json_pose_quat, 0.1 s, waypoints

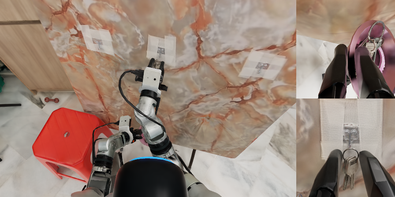R 425 -9 463, 98 -19 11, -19 -98 0, 19. L 344 53 95, 57 -49 -66, -9 -84 54, 8. Camera 1 -4 934, 53 3 -85, 5 -100 -1
{"right": {"position": [0.425, -0.009, 0.463], "rotation": [0.071, 0.662, -0.062, 0.743], "gripper": 0.019}, "left": {"position": [0.344, 0.053, 0.095], "rotation": [0.284, 0.910, 0.042, 0.300], "gripper": 0.008}}

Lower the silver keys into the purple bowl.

{"right": {"position": [0.396, -0.005, 0.402], "rotation": [0.016, 0.710, 0.028, 0.704], "gripper": 0.000}, "left": {"rotation": [0.283, 0.909, 0.045, 0.303], "gripper": 0.000}}
